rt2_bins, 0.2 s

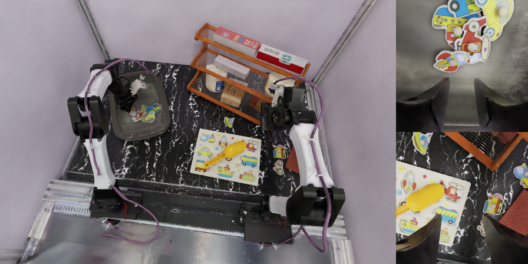R 311 -291 202, 57 12 -81, 18 -98 -2, 53. L 441 331 75, 11 -35 -93, -91 -42 5, 35. Camera -165 -34 975, 48 3 -88, 6 -100 1

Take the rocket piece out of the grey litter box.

0 127 128 127 129 128 129 99 130 129 122 130 129 124 152
